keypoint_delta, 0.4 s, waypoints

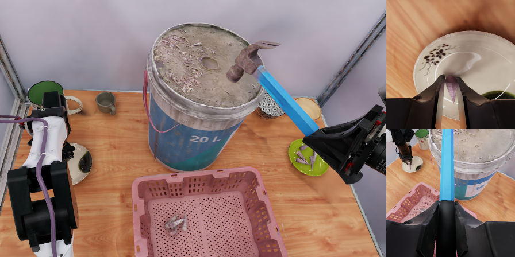R 284 399 292, -68 24 69, 72 5 69, 21. L -270 842 415, -34 94 8, 59 15 80, 18. Camera 867, 13 81 57, 99 -16 0

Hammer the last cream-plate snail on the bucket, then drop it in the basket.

R500500500515501514485499486 L502500499489497487510503515
